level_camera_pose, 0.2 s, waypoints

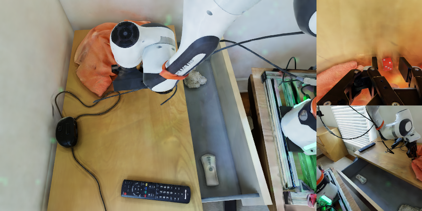R -111 680 492, -9 94 33, -99 -5 -12, 36. Camera 695, 0 89 45, 100 0 0
R472670373491594533401495488036

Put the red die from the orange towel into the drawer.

R472670373491594534401495488000
